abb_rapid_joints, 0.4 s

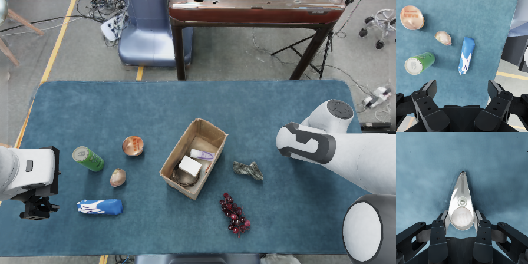R joints -15 31 1 -122 -1 153 36, 549 -388 20, 0 0 -100, -100 8 0, 37. L joints -17 -45 28 -154 21 111 27, 324 334 304, 0 1 -100, -97 -23 0, 77. Camera 245 -16 875, 39 0 -92, 3 -100 1
T_ROB_R: MoveAbsJ [-15.0,30.7,0.8,-122.5,-0.7,152.9,35.7], vmax, fine, tool0;
T_ROB_R: g_MoveTo 37.0;
T_ROB_L: MoveAbsJ [-17.3,-44.8,27.8,-153.6,21.4,111.0,27.2], vmax, fine, tool0;
T_ROB_L: g_MoveTo 77.1;

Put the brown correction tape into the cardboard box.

T_ROB_R: MoveAbsJ [-10.6,17.8,1.0,-128.0,-0.6,145.4,43.2], vmax, fine, tool0;
T_ROB_R: g_MoveTo 0.1;
T_ROB_L: g_MoveTo 77.2;
